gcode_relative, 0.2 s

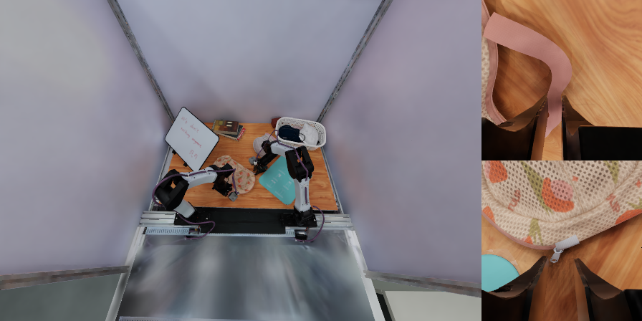R 306 -69 25, -36 67 -65, 88 48 0, 27. L 175 153 25, -10 -13 -99, -81 59 1, 10. Camera -172 14 967, 51 2 -86, 2 -100 -1

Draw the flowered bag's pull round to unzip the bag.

T1 G91 G1 X-3.7 Y3.0 Z-0.5 A0.0 B0.0 C0.0 S26.3
T2 G91 G1 X0.0 Y0.0 Z0.0 A0.0 B0.0 C0.0 S0.0
